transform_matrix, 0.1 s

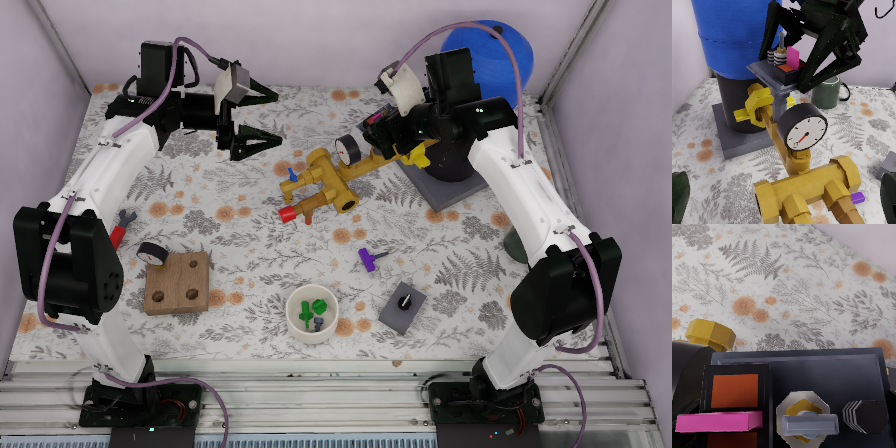R 425 -119 277, 56 47 -69, 66 -75 2, 80. L 403 76 312, 11 -97 -22, -99 -12 1, 92. Camera -161 4 956, 49 -4 -87, -1 -100 4
right matrix: 0.505 0.660 0.556 0.425 0.468 -0.751 0.467 -0.119 0.726 0.025 -0.688 0.277; gripper: 0.080
left matrix: 0.035 -0.993 0.110 0.403 -0.214 -0.115 -0.970 0.076 0.976 0.011 -0.216 0.312; gripper: 0.092

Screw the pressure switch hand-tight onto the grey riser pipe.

right matrix: 0.639 0.393 0.661 0.426 0.285 -0.919 0.271 -0.128 0.715 0.015 -0.699 0.276; gripper: 0.039
left gripper: 0.093
